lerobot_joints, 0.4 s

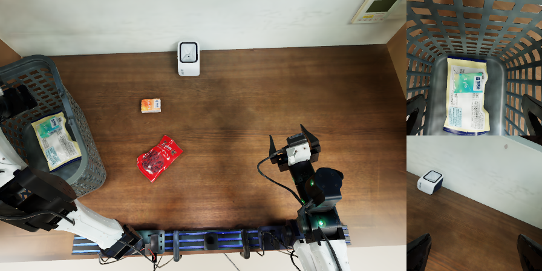R joints 2 25 16 1 -6 -19, 272 -215 247, 98 15 -14, 19 -92 33, 79. L joints 40 112 114 -61 8 9, 382 548 252, 47 22 -86, 50 -87 4, 95. Camera 34 17 895, 35 0 -94, -3 -100 -1
{"right_j1.pos": 2.3, "right_j2.pos": 24.7, "right_j3.pos": 15.8, "right_j4.pos": 0.5, "right_j5.pos": -6.3, "right_j6.pos": -19.0, "right_grip.pos": 82, "left_j1.pos": 40.4, "left_j2.pos": 111.8, "left_j3.pos": 113.5, "left_j4.pos": -60.9, "left_j5.pos": 7.9, "left_j6.pos": 9.3, "left_grip.pos": 100}

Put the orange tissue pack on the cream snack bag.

{"right_j1.pos": 2.3, "right_j2.pos": 24.7, "right_j3.pos": 15.8, "right_j4.pos": 0.5, "right_j5.pos": -6.3, "right_j6.pos": -19.0, "right_grip.pos": 83, "left_j1.pos": 22.0, "left_j2.pos": 105.8, "left_j3.pos": 123.1, "left_j4.pos": -69.3, "left_j5.pos": 2.9, "left_j6.pos": 4.5, "left_grip.pos": 100}
